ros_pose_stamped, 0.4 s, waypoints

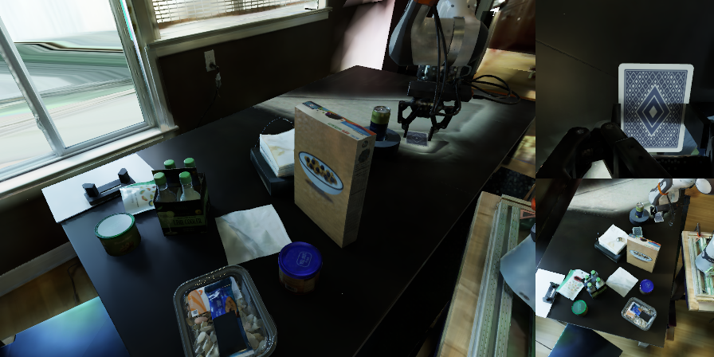R 312 -360 123, 0 1 -100, 97 25 0, 62. Camera 193 510 545, 50 -64 -59, -80 -60 -4
pose: {position: {x: 0.3124, y: -0.3600, z: 0.1226}, orientation: {x: -0.611, y: -0.791, z: -0.003, w: 0.002}}
gripper: {position: 0.0618}

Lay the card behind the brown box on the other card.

pose: {position: {x: 0.4251, y: -0.3108, z: 0.0897}, orientation: {x: -0.623, y: -0.782, z: -0.001, w: -0.001}}
